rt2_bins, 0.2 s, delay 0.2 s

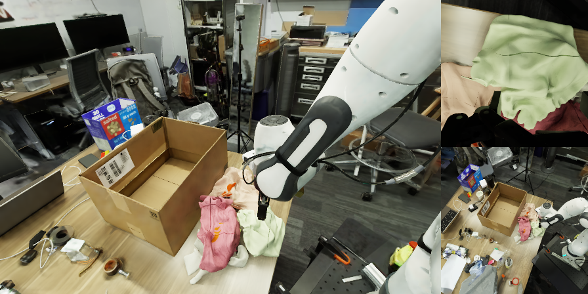R 398 6 150, 1 0 -100, -57 82 0, 88. Camera 116 389 760, 64 -49 -60, -64 -77 -5

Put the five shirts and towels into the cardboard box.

0 128 128 106 128 128 128 0
